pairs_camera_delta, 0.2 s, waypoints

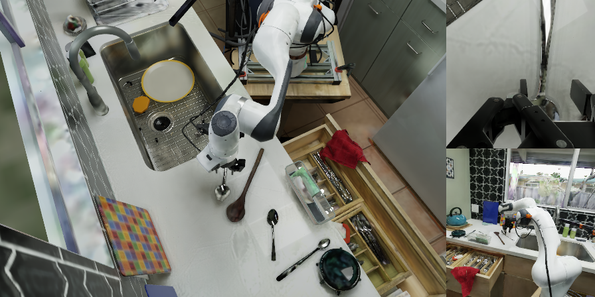R 6 80 1164, 1 43 90, 99 10 -6, 53. Camera 1382, 0 -45 -89

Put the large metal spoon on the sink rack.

position x=+1 y=+10 z=+14 rotation rx=-1.4 ry=-0.4 rz=+0.3 grip=-17
